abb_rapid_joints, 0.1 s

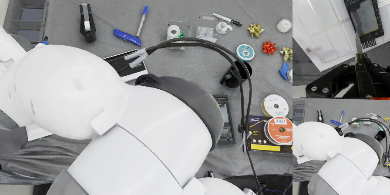R joints 39 35 9 -100 -5 140 -33, 462 521 153, 4 10 -99, -99 14 -3, 7. Camera 154 182 899, 35 -7 -93, -1 -100 7
MoveAbsJ [39.4,35.1,9.4,-99.6,-4.6,140.4,-33.3], vmax, fine, tool0;
g_MoveTo 7.4;

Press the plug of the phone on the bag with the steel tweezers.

MoveAbsJ [34.4,27.3,10.9,-107.9,-2.5,138.4,-38.5], vmax, fine, tool0;
g_MoveTo 0.0;
